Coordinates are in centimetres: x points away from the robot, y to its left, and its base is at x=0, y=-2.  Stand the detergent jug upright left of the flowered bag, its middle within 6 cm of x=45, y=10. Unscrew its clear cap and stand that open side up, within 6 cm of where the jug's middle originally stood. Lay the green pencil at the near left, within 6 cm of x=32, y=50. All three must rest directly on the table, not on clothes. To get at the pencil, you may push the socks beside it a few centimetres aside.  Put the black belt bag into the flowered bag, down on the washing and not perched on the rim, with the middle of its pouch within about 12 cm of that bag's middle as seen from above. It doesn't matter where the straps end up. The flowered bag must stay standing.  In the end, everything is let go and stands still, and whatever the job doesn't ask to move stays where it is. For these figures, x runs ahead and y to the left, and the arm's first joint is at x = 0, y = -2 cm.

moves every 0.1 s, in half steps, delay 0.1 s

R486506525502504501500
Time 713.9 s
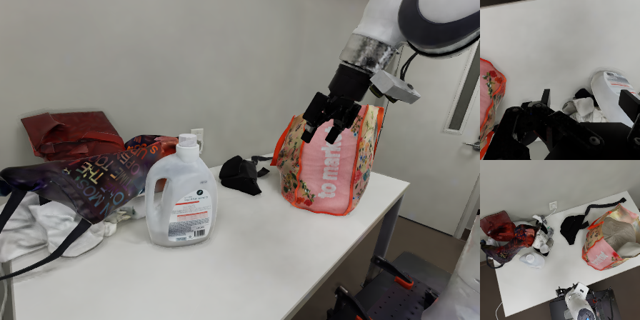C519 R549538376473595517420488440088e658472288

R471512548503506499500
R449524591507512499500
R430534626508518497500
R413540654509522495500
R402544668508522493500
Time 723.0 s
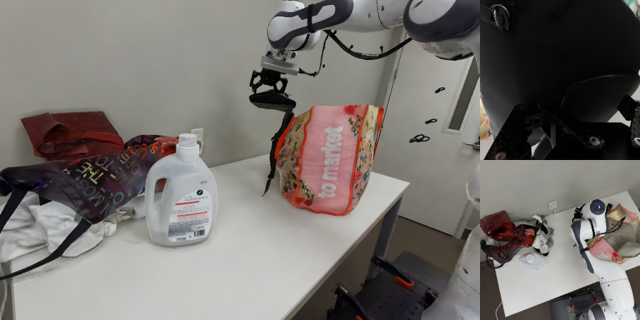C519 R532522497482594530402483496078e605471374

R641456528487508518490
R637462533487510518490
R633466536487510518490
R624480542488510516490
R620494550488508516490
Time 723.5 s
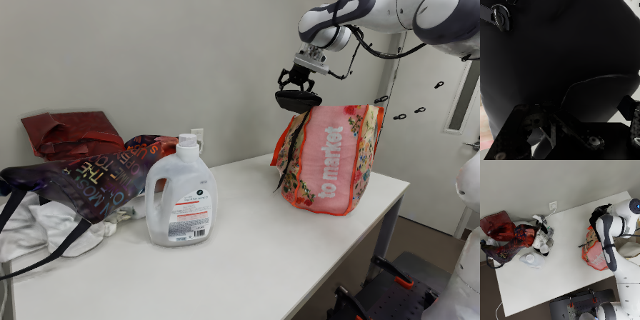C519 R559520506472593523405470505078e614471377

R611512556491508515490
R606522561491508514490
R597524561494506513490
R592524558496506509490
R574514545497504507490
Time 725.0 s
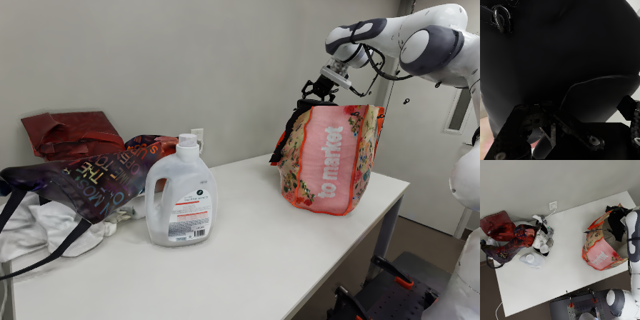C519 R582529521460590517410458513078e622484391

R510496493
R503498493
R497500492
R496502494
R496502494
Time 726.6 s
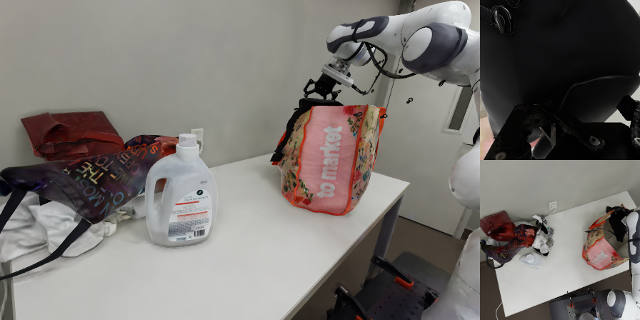C519 R584529520462591517410459514077e622483390

R498554495497490479490
R497562492497488474490
R500560496497488472490
R504556497497488472490
R507550499497490472490
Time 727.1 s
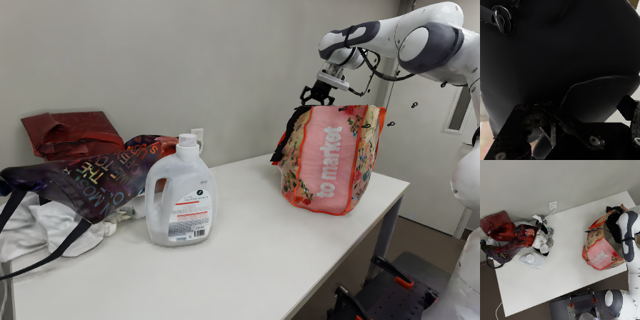C519 R583537518475596513404473509077e619483390

R509546500497490474490
R509544500496490476490
R509542500495490478490
R508534502496494485490
R508532502496494489490
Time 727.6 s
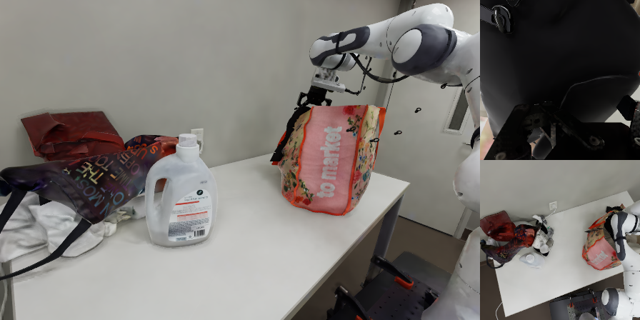C519 R583541517486598513401486505077e616483390

R506532501494496493490
R506534501494496493490
R506534501494496493490
R506534501494496493490
R506532501494496493490
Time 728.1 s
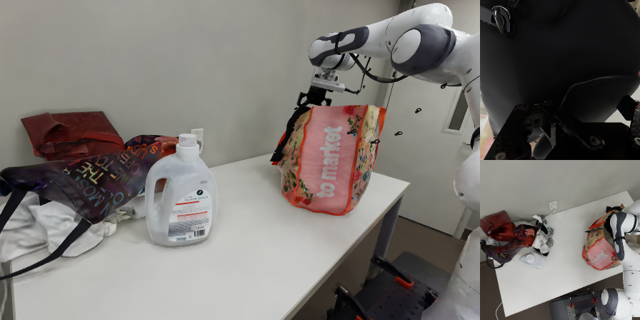C519 R583541517487598513401487504077e616483390

R504532500494496495490
R504532500494496495490
R504532500494496495490
R504532500494496495490
R504532500494496495490
R504532500494496495490
R504520500493496497490
R506506501495498497490
R508498506495500506490
R510482516500504518490
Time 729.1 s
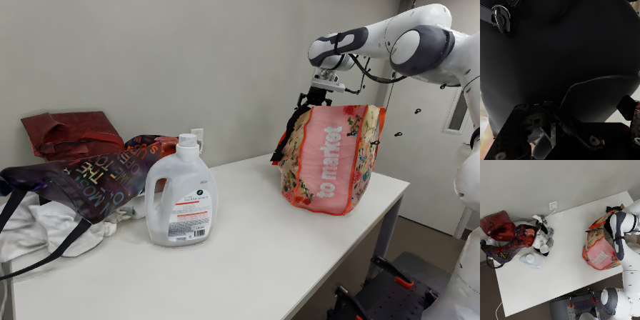C519 R584542516488599511401488504077e616484391

R515476520502508525490
R517474521503508530490
R515488516502504519490
R507502508502496505490
R497514501501492494490
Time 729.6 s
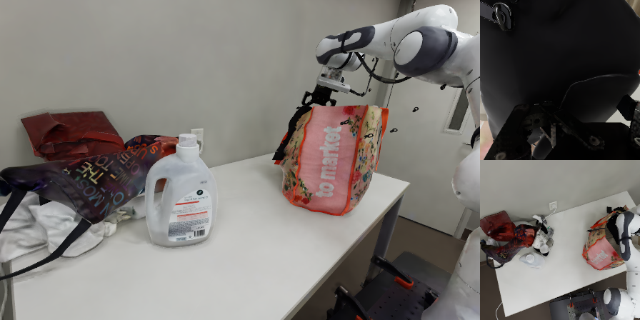C519 R588540518481597512403479510077e618484391

R490522498501488487490
R492526498500488485490
R492528498500488482490
R493520501501490489490
R490516502501492494490
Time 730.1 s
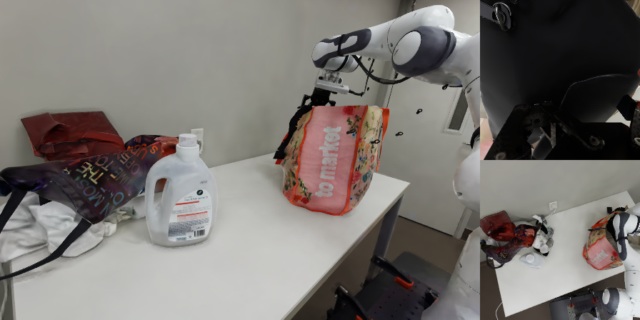C519 R589543517489599511401488506077e617484391

R489512504499494497490
R490506507
R494502508
R494500508
R494500508
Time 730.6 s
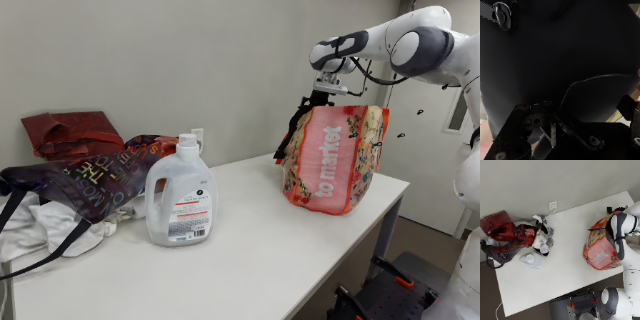C519 R588545516491599510401490505077e616484391

R494498508
R496498509
R497498507
R495496506
R496496505
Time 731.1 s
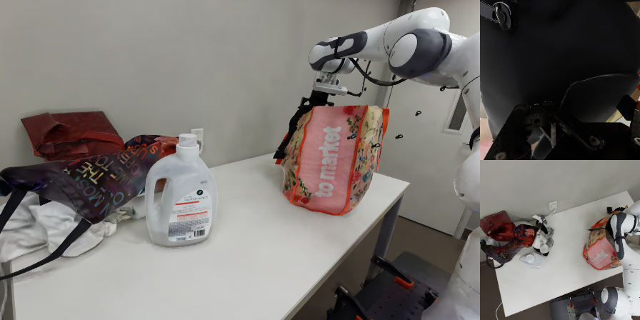C519 R588546517491599510401490503077e616485391

R496496503
R495496502
R496498500
R496498500
R496498500
R496498500
R496498500
R496498500
R496498500
R496496500501500503514
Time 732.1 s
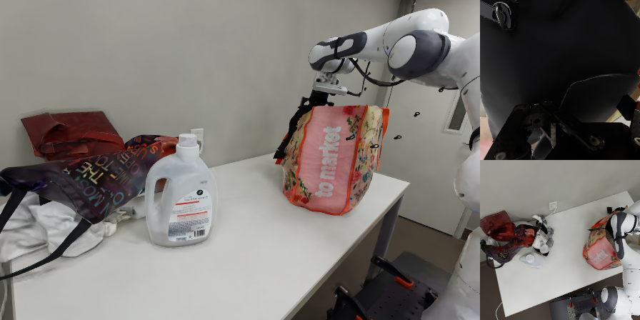C519 R588545517491599510401490503077e616485392

R496496500501500503511
R496496500501500503511
R496498498499500502506
R500504496
R502510492
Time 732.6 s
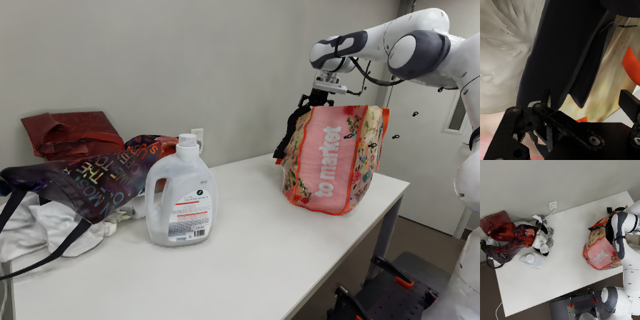C519 R587544518489599511401489503088e616485392

R504488491502496501500
R505468489505494503500
R507440486511490505500
R509420480514488507500
R507390470520484509500
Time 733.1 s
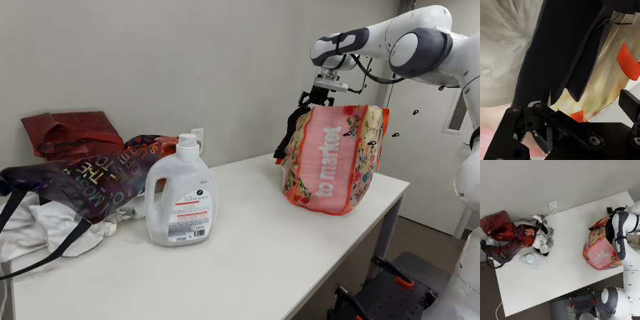C519 R587537519487598516401487499088e617482389

R502372463525478512500
R483378452528478511500
R465394442526478510500
R430440428517484506490
R402480417512488503490
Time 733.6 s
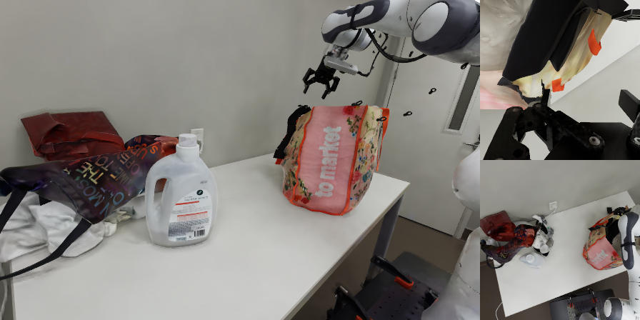C519 R582514515476592530403480485086e618471378

R376512411508492502482
R360530408504494500490
R354538405504498500483
R356536406504500497491
R363544411504502495485
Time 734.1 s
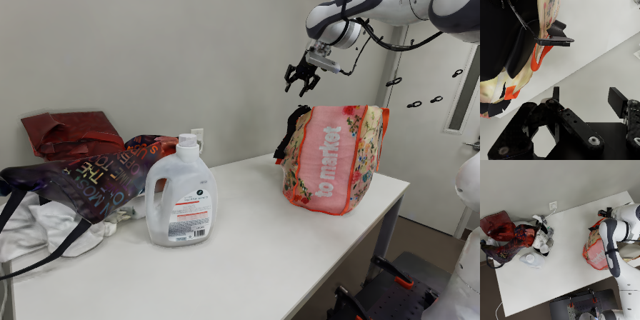C519 R552516502471590532405477478059e614465368

R368550419506502496492
R373564427506502496487
R376576435506502496493
R379590448504502495489
R378602458504502495495
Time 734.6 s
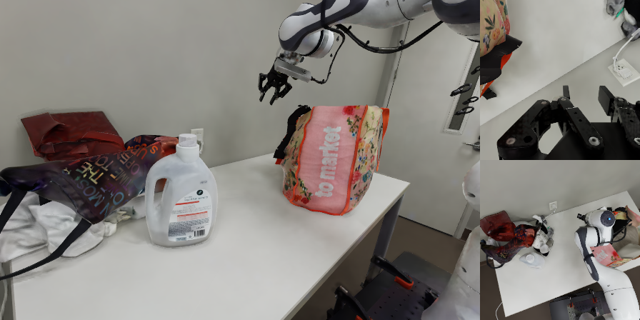C519 R527525489471590533405477477044e608464365

R380616473505502498490
R380626484505500498495
R387636491504500497493
R392640500
R393640507503502499495
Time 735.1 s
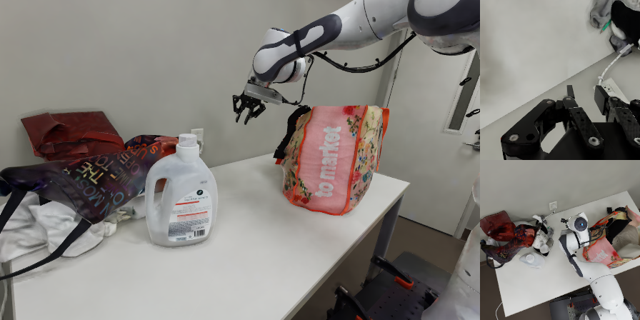C519 R502550481471590533405478476031e597472371

R391638515
R390638517504502500495
R388640518504502500500
R390636519507502499500
R391632522507502499500
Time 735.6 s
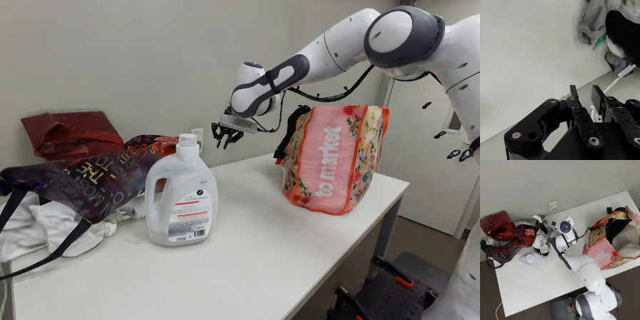C519 R485574480472590532405478477025e585485379

R401614522506502501500
R412598523506502501500
R434570524506502501500
R451550525506502501500
R469526523506502501500
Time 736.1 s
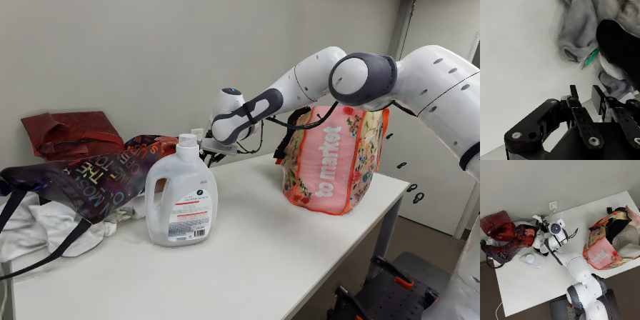C519 R469595479471590533405478477025e573503383

R482510520505502498500
R492502516
R496500514
R498502508
R499506506
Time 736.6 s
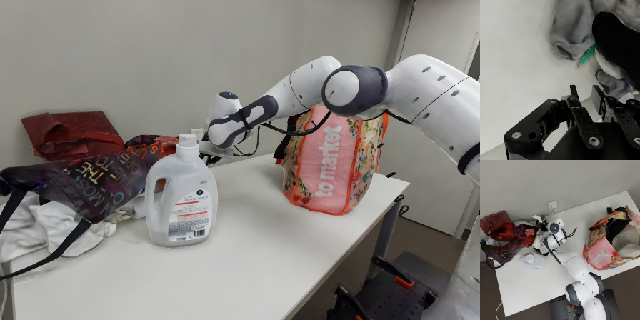C519 R467596482470589534405478476025e571508384

R500506504
R499506502
hold
hold
hold
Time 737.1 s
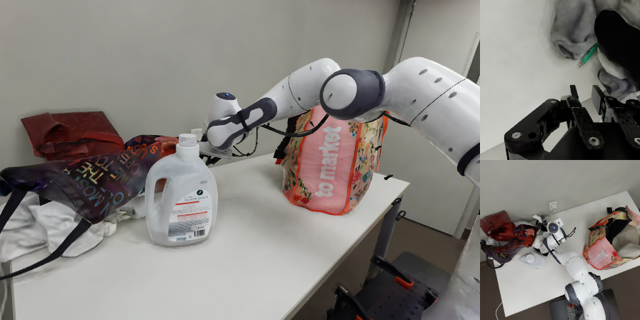C519 R467597482472589535405480477025e571509384

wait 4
R513474500
R524450500
R547406504
R569370504
R597352505499494497493
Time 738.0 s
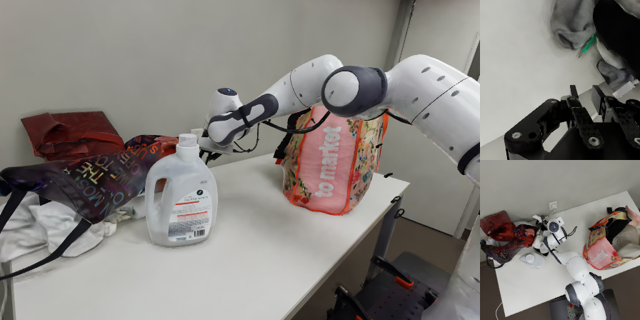C519 R469588486472588538405479478025e574504384

R616348503497490496493
R631360504495484496491
R638376507495480496500
R641388511496478494493
R639398514498476495500
